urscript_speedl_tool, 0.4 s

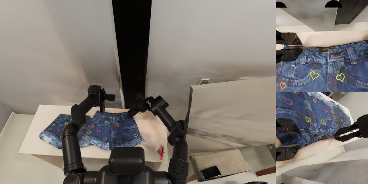R -63 1265 635, -76 64 -11, 14 32 94, 33. L -290 1258 659, -7 100 -6, -7 -7 -100, 10. Camera 1304, 1 83 56, 100 -1 0

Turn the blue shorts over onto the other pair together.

speedl(in_tool([-0.003, 0.000, -0.001, 0.00, -0.01, 0.01]), a=5) # right
rq_move(172) # right
speedl(in_tool([-0.004, 0.000, -0.002, 0.01, 0.01, -0.01]), a=5) # left
rq_move(255) # left
